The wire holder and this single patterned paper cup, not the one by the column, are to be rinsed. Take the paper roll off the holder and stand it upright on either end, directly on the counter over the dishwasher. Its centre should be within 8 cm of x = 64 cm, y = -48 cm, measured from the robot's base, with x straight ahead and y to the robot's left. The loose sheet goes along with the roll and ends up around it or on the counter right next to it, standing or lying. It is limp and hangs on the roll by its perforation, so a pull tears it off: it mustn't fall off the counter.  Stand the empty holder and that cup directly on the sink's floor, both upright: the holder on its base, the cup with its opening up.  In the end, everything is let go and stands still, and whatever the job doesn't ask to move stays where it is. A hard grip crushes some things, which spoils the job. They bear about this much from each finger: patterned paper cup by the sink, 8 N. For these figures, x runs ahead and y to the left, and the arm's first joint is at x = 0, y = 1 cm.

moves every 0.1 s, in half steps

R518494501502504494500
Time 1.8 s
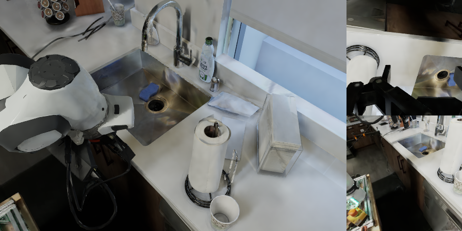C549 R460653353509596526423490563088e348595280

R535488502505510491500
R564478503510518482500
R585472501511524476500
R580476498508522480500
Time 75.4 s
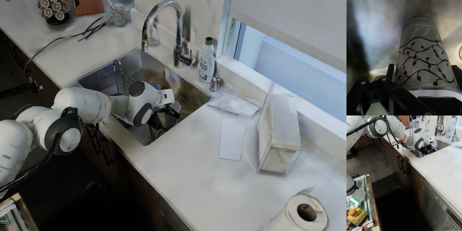C549 R496758478539583539427502568079e408657373

R508504507508502502500
R507504504
R503500503
hold
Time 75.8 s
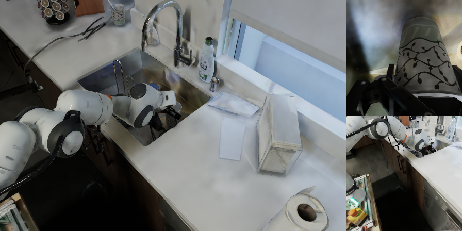C549 R497759479539582541428500569079e409658372

hold
hold
hold
hold
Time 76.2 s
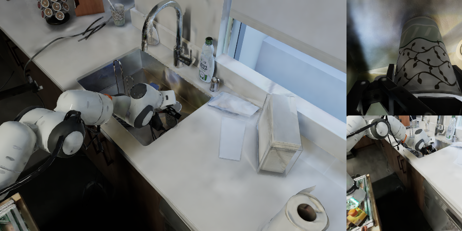C549 R497759479539582542427500569079e409658372

hold
R498500499500500500509
R498500499500500500509
R498500499500500500507
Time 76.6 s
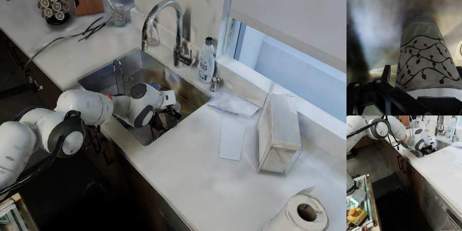C549 R497759479539582542427500569089e409658372

hold
hold
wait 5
R486494483
R472488468
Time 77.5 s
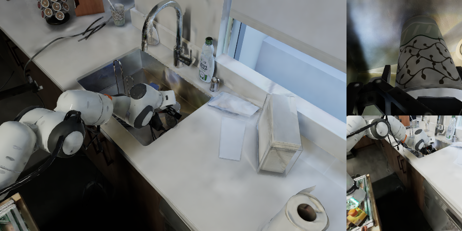C549 R497759479539581542427500569089e409657372

R460476454
R448460444
R449420449
R454386452
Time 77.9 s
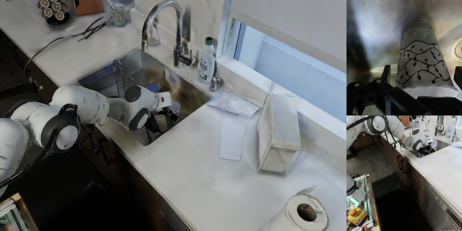C549 R493755476540580544427499568089e407649371

R461356457495500503500
R466338454495500503500
R467340450493502504500
R466348448489502507500
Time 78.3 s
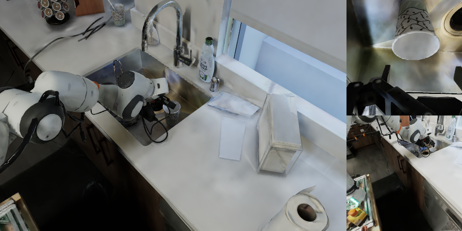C549 R491732474541579545427499568089e402633367

R467376450489502507500
R470402455489502507500
R477444459490502505500
R483476466490500505500
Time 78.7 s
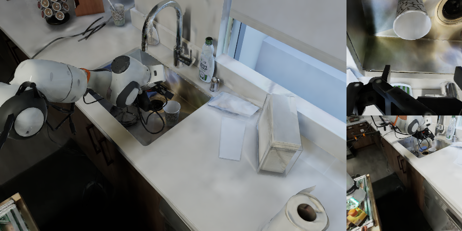C549 R488716472540580545427499568089e397622361

R488496471491500503500
R493504475493500504500
R494502479493500502500
R495498482493500502500
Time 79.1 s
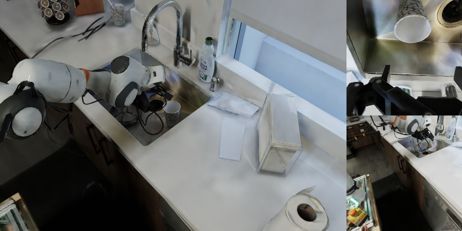C549 R487717470540581544427499568089e397621361

R496494484493500502500
R497492489
R496494493
R497498497
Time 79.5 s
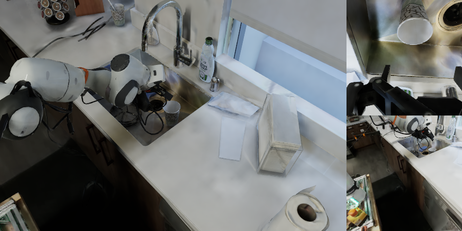C549 R487716468539582542427500568089e397620360

hold
R499504502
R501504502
R503502503
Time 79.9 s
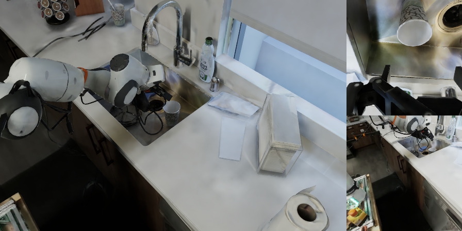C549 R486716468539582541427500568089e396619360

R503500503
R503500503
R503500503
R503500503
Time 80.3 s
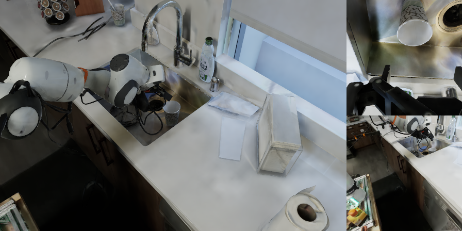C549 R487716468539582541427500568089e396619360

R503500503
R503500503
R503500505
R503500505
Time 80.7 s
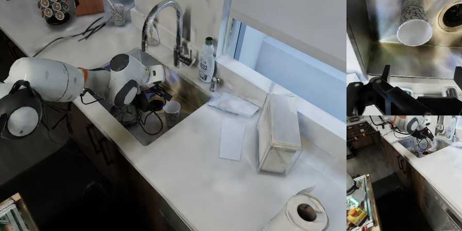C549 R487716468539582541427500568089e396619360

R503500505
R503500505
R503500505
R501502502
